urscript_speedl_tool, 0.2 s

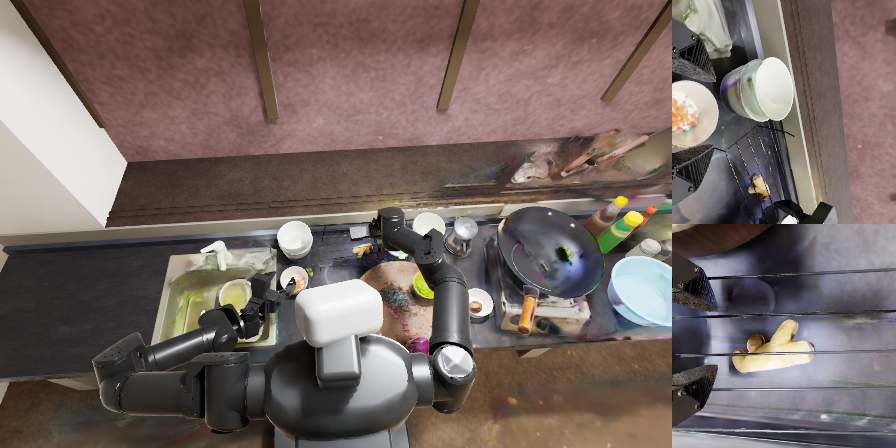R 158 1315 770, -3 98 17, -13 -18 98, 54. L -199 1160 573, 28 46 84, 95 0 -31, 63. Camera 1353, -1 83 56, 100 1 0

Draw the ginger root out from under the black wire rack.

speedl(in_tool([0.014, 0.007, 0.023, 0.04, -0.01, -0.06]), a=5) # right
rq_move(118) # right
speedl(in_tool([0.000, 0.000, 0.000, 0.00, 0.00, 0.00]), a=5) # left
rq_move(83) # left
